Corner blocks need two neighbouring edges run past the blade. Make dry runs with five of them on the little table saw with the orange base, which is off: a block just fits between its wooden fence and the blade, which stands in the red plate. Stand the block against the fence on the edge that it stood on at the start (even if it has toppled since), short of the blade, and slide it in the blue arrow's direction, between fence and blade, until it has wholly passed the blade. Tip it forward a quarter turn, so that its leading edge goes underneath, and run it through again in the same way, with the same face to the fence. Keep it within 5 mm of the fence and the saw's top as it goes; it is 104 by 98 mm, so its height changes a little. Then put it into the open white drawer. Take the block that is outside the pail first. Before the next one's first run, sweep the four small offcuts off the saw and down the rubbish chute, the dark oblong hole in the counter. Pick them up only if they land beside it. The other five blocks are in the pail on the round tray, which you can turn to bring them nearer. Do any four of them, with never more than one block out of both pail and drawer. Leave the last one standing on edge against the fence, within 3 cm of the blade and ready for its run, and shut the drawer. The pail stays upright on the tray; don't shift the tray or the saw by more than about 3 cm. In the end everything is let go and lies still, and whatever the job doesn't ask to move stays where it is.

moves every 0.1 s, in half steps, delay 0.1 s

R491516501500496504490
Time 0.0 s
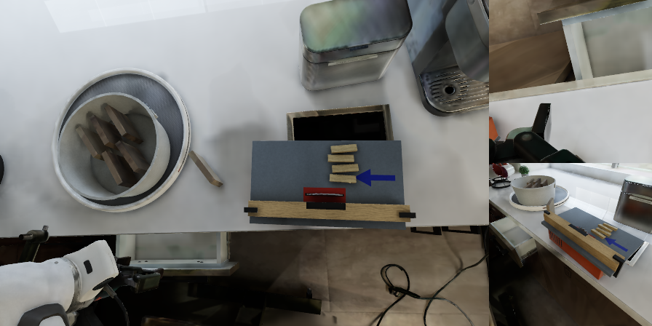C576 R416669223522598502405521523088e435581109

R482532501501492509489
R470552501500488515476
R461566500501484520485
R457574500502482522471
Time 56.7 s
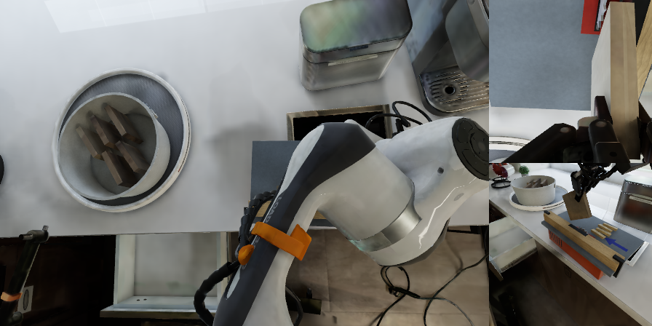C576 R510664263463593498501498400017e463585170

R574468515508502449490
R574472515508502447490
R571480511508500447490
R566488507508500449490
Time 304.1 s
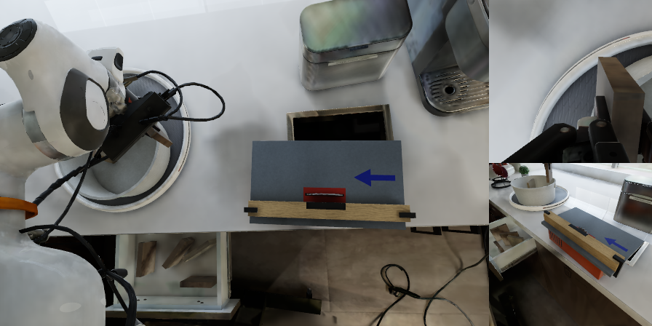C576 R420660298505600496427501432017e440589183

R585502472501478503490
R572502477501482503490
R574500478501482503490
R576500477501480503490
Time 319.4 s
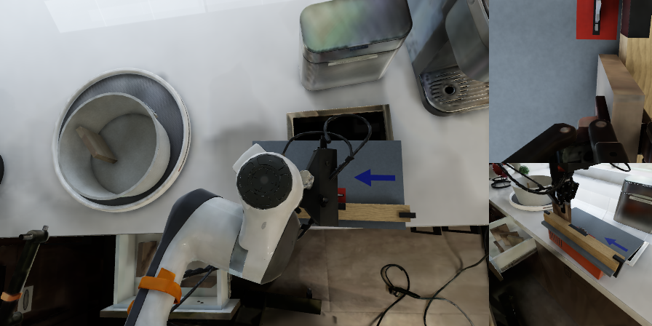C576 R493681261504600503495503400017e449577153

R495506502500496506523
R495506502500496506523
R495506502500496506515
R497506501500498504506
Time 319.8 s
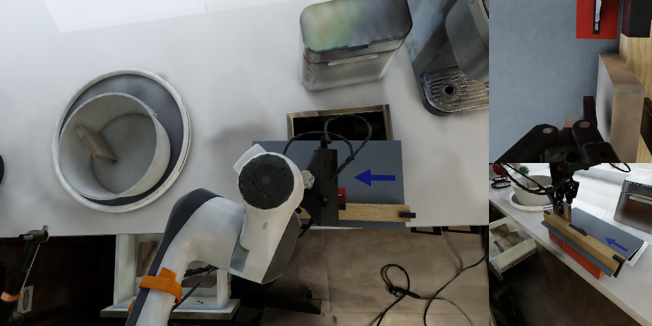C576 R492681261503600503495503400040e450577153

R500504500
hold
hold
hold
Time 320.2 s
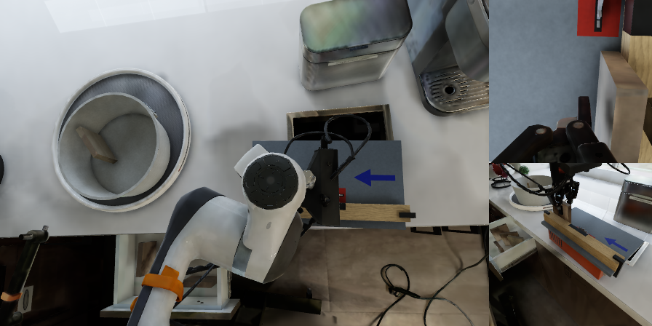C576 R492682261502600503496503400040e450577154

hold
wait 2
R498500499500500515500
R498500499499500530500
R502500501500498543500
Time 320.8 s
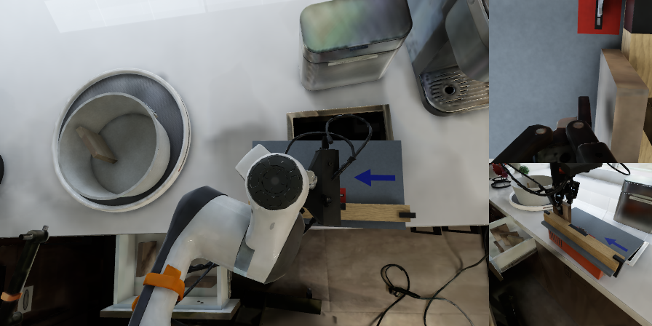C576 R492682261498600503496503400040e450577154

R507500503500498548500
R509500506500498549500
R509502506500500549500
R506502507499500551500
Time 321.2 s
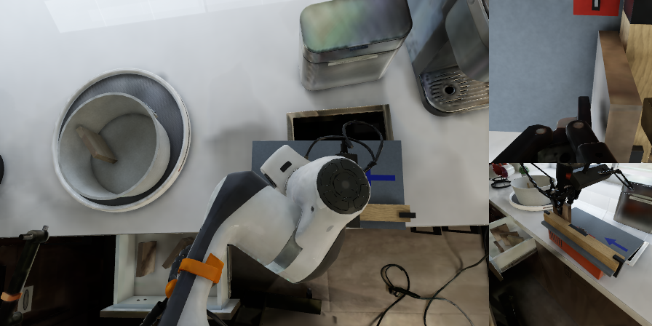C576 R491681260470595504495503400040e455579159

R506502507499498551500
R508502507501498552500
R510504508501498552500
R510504506498498553500
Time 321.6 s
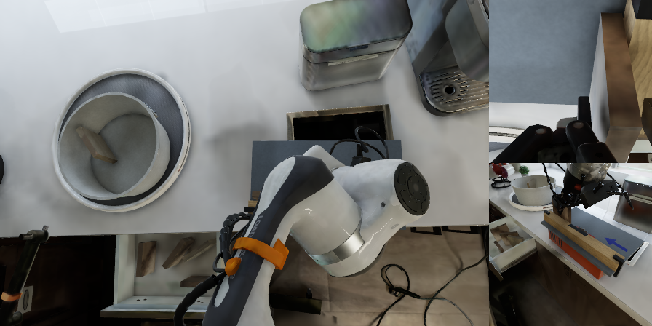C576 R491680261445583505495502400040e463583166

R511504504498498553500
R512504507498498553500
R512504507498500553500
R513506505498500536500
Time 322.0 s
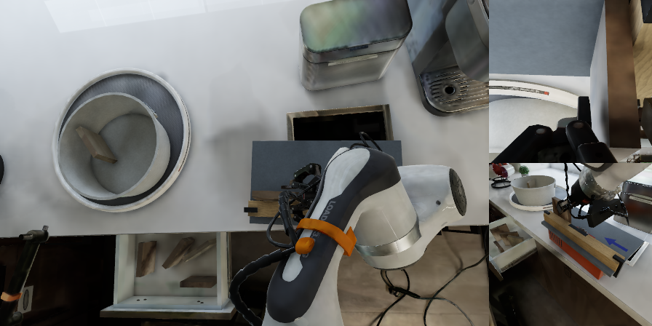C576 R491680261423564505495501400040e471589174

R511506504498500521500
R507504503497498507500
hold
R500494500497498501460
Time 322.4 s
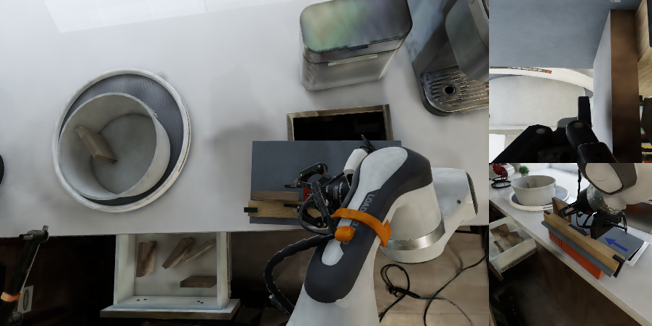C576 R493681261418557505495501400040e476593177

R499496497497500501460
R500502496496500500463
R501504496496500500472
R501504496496502500481
